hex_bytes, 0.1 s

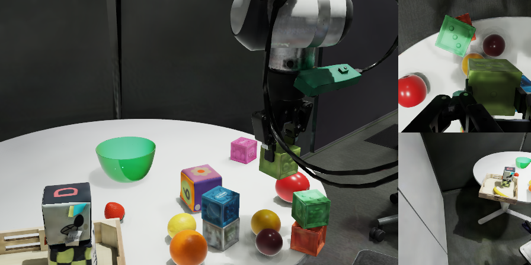R 152 371 866, -2 100 1, -78 -1 -63, 49. Camera 568, 0 36 93, 100 0 0

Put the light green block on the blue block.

77D8838118077FD7B4E5E
